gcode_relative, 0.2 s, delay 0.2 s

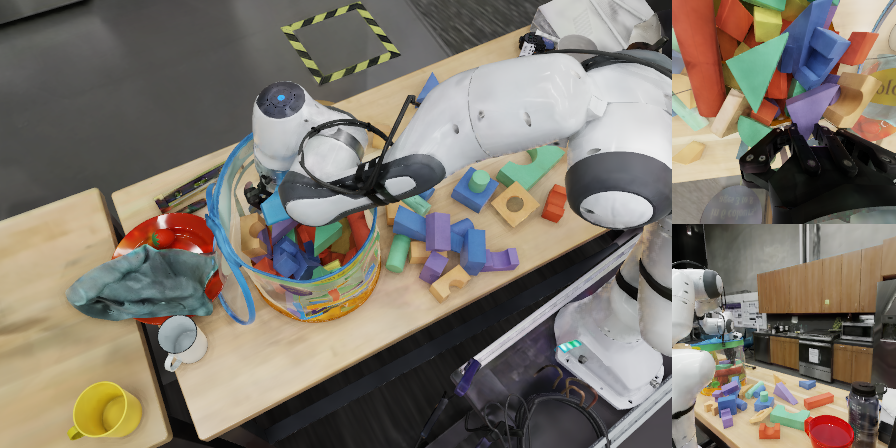R 550 387 126, 8 6 -99, 24 97 8, 29. Camera 83 585 1030, 36 -26 -89, -59 -81 0

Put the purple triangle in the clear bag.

G91 G1 X0.0 Y0.0 Z0.0 A0.0 B0.0 C0.0 S5.8
